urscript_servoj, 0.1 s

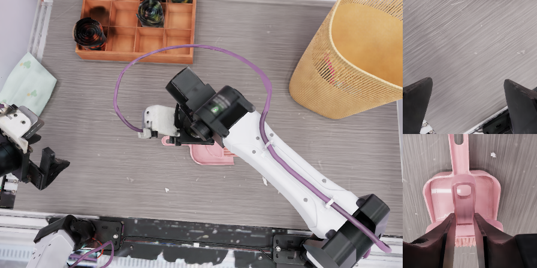R joints 46 115 103 -63 -15 -47, 277 18 122, -3 36 -93, 99 11 1, 22. L joints 31 60 59 -70 37 58, 206 337 183, 53 -39 -75, -56 -83 4, 87. Camera 161 -1 751, 18 1 -98, 7 -100 0
servoj([0.8097, 2.0153, 1.8038, -1.1051, -0.2531, -0.8227]) # right
rq_move(191) # right
servoj([0.5485, 1.0507, 1.0306, -1.2254, 0.6543, 1.0168]) # left
rq_move(1) # left

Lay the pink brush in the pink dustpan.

servoj([0.8085, 2.0112, 1.8039, -1.0998, -0.2557, -0.8219]) # right
rq_move(255) # right
servoj([0.5595, 1.0439, 1.0555, -1.2118, 0.6946, 1.0281]) # left
